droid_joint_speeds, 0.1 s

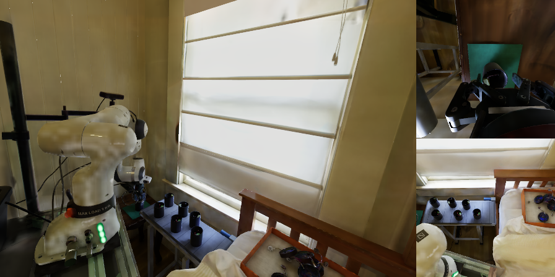R joints 64 80 -1 -81 -1 161 51, 268 555 -218, 0 0 -100, -25 97 0, 86. Camera -13 -613 556, 59 78 -22, 81 -58 7

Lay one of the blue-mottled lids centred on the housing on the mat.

[0.00, -0.07, 0.00, -0.06, 0.00, 0.00, 0.00, 0.03]
